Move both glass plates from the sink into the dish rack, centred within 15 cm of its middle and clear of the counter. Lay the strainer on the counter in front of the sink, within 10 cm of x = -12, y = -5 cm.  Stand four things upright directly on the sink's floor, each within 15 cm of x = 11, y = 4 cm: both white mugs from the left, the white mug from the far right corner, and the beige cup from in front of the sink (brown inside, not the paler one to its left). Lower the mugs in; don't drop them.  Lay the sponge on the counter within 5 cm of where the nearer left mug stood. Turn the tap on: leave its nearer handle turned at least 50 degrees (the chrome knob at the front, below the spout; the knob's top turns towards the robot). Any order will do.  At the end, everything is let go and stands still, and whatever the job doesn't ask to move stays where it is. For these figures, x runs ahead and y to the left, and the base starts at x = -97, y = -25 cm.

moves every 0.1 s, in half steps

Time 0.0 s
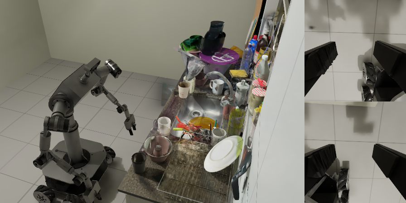C535 R394949561520598492469499405072e316845584 L450950766523597491470499405072e376839794 E500524

R504496492e502500493 B500500501
R518478466501504497500e503502473 L494500502
R533458437502508495500e506502449 L494500500
R547436416503510490500e508502427
R559414403505510490500e512496407
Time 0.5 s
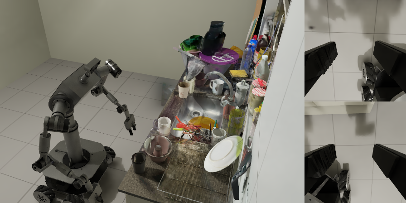C535 R400940548522597495463503407072e318845572 L450950766523597491469498405072e376839794 E500524

R569388400507506489500e520490389
R574366408506500487500e522480382
R574346421506494487500e526468374
R564332446509488490500e532454372
R550324468508482493500e534442374
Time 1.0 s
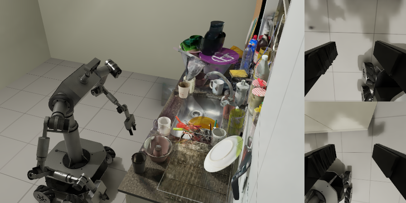C535 R417901529530595505467516407072e325837541 L450950766523597491469498405072e376839794 E500524

R530326489503476497500e533430382
R510336505501472502500e534422393
R490354514498468507500e535420407
R475374519496468508500e532420421
R466394518493472509500e525424438
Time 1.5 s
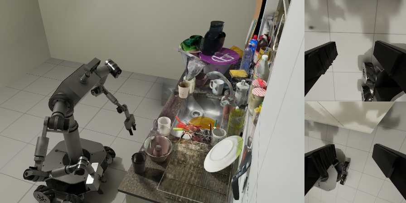C535 R416861532523596514492516402072e334818516 L450950766523597491470498405072e376839794 E500524

R461420516491476512500e523436452
R468444511493482509500e518450466
R481468507496490506500e510470481
R492488503e506488492
hold
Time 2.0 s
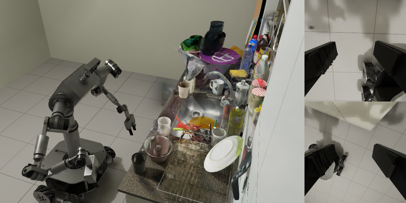C535 R410851534517598512502512401072e337808509 L450950766523597491470498405072e376839794 E500524

hold
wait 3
R502494499e502492495
R510476492499500498500e510476486
R520450485497498497500e517456477
R529424481495498493500e527434469
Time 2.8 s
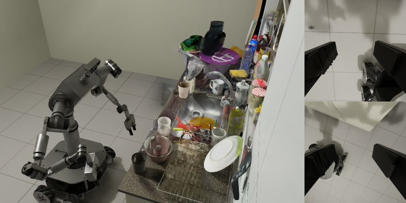C535 R413843532518598511503511401072e340801506 L450950766523597491470498405072e376839794 E500524

R536400483497498491500e529416467
R537380489495498491500e533396467
R535362498494496489500e535378473
R534350512494496489500e531368485
R525344529495494491500e530358496
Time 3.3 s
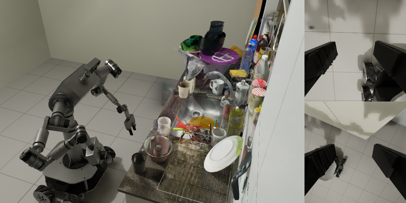C535 R422807533527596509507507400072e348771500 L450950766523597491470498405072e376839794 E500524

R518342545494492489500e522354509
R509342556493494487500e512358523
R499354570493492492500e511364537
R492372579494492494500e507378544
R485388584495492493500e501392551
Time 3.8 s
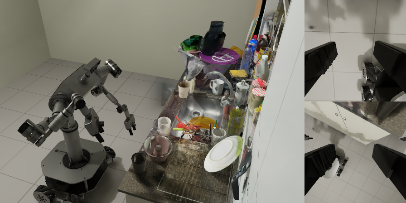C535 R422768551534594507514502401072e352736508 L450950766523597491470498405072e376839794 E500524

R481410579496492495500e496410550
R481432566494492496500e495428546
R482452553495494498500e496448537
R490474531e497470522
R497492510e499490509
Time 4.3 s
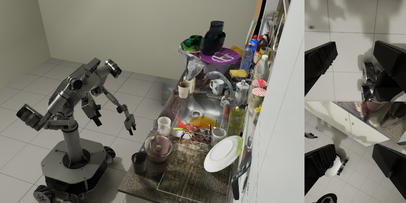C535 R418754565536593506520499402072e351721517 L450950766523597491470498405072e376839795 E500524

hold
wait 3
L506498504e503500503
L521494518500496500500e515504512
L543486534500492500500e529506524
L565476547500488500500e543508534
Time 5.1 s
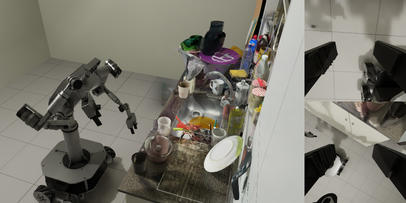C535 R418754565536593506519499402072e351720517 L455949771522597492474498403072e380839798 E500524

L582466554500486500500e557506542
L598452557500486500500e570504550
L612436559498486501500e581498556
L618420552496486499500e589490560
L620402547494488500500e596480564
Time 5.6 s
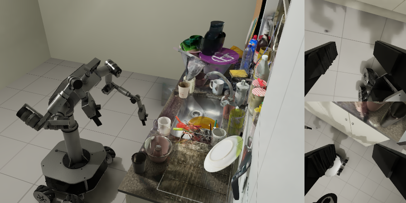C535 R418754565536593506519499402072e351720517 L482932786521597493488495401072e401838812 E500524

L617386533492492501500e600470562
L612370522492496501500e604460561
L599358512492498501500e601448558
L583348501492502501500e599438554
L568340495494508502500e596428549
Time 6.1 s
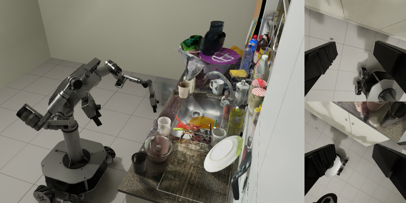C535 R418754566536593506519499402072e351720517 L507895790518597485491487401072e427825828 E500524

L547342490497510503500e588420541
L527346486499514504500e580414536
L508354487502516506500e571412528
L497362491506516504500e561412523
L487378492508516504500e548418517
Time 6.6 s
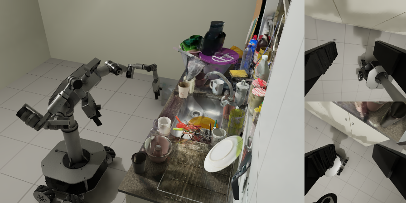C535 R418754566536593506519499402072e351720517 L509856787510598485479487403072e446803836 E500524

L479394495508516506500e541422513
L477412500508514506500e530432508
L477430502510512503500e522444507
L484452501506508500500e512462504
L492472501503504501500e505480502
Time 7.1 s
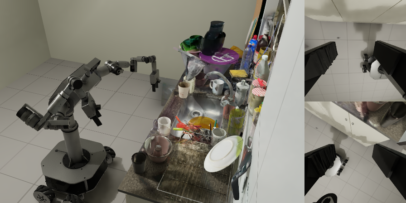C535 R418754566536593506519499402072e351720517 L504837786505599491469493405072e453788838 E500524

L498490501e504492501
hold
hold
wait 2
L500494500e500496500
L505474502501500497500e505478502
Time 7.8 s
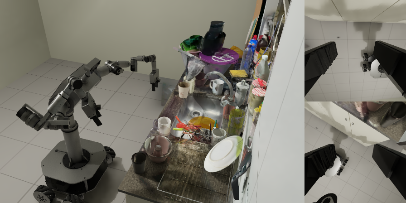C535 R418754566536593506519499402072e351720517 L504834786505599491468493406072e454785838 E500524

L514448504501498496500e510452503
L518420502502496495500e514428504
L518398496502498493500e515406499
L517378488499498492500e509390495
L509360478499498492500e506376487
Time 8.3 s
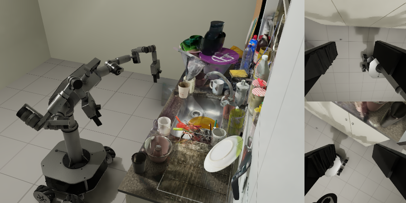C535 R418754566536593506519499402072e351720517 L507808785511599491470494405072e456763838 E500524

L495348461500500489500e498368477
L481344445500502489500e488362466
L466344432500506489500e477360457
L450352418499508490500e468368450
L435360410499510490500e459376442
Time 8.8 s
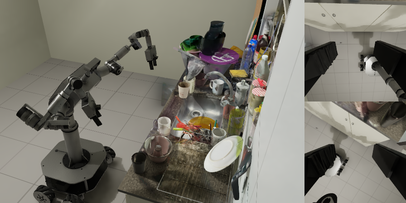C535 R418754566536593506519499402072e351720517 L498768767518598489466496406072e451727827 E500524

L421376402499512490500e455390437
L415396402501514491500e452402434
L411420410502514495500e450418435
L417440421503512497500e452434442
L428456434503512497500e459450451
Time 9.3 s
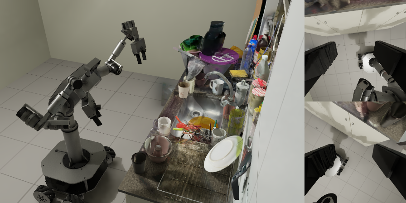C535 R418754566536593506519499402072e351720517 L475744743522597487455498411072e439705812 E500524

L446472453501508497500e471468466
L467486473e483482481
L488496489e493494492
hold
hold
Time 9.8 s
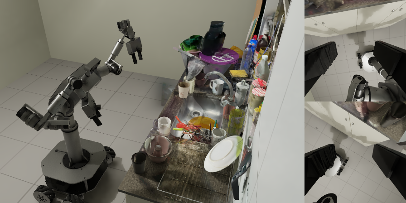C535 R418754566536593506519499402072e351720517 L470742738522597487453499412072e436701807 E500524

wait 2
B505501502
B510501503
B515501504
B518502505
B519502505
B519503506
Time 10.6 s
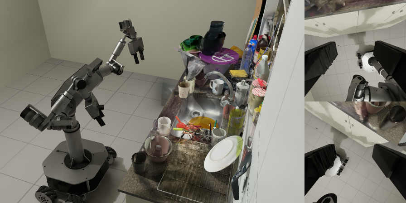C535 R424754565536593506520499402072e357720516 L473742738523597487453499412072e439701807 E500524

B519503506
B519503505
B518503505
B518503505
B518503506
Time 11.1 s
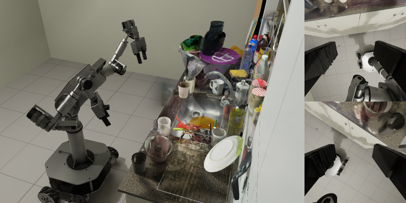C535 R431754565536593507522499402072e364720515 L478742739523597487454499411072e443701807 E500524

B519503506
B519503506
B519503505
B519502505
B519502505
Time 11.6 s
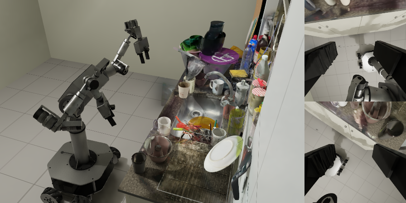C535 R439754565536593507523499403072e373720515 L484742739523597488456499410072e447701808 E500524

B519502505
B519503506
B519503506
B519503505
B519503506
